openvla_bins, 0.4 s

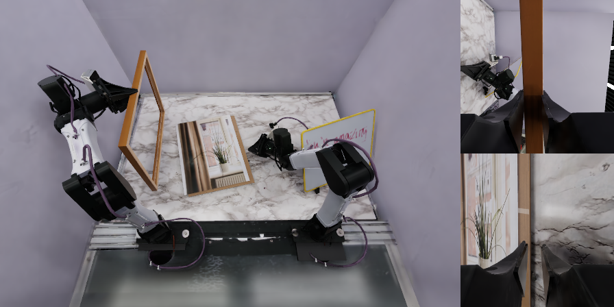R 105 -24 950, -57 -31 76, 75 17 64, 18. L -315 -198 648, 74 -55 38, 6 -52 -85, 20. Camera 853, 0 -49 -87

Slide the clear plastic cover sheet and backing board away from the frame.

123 133 132 126 129 128 55 128 128 128 128 128 128 0
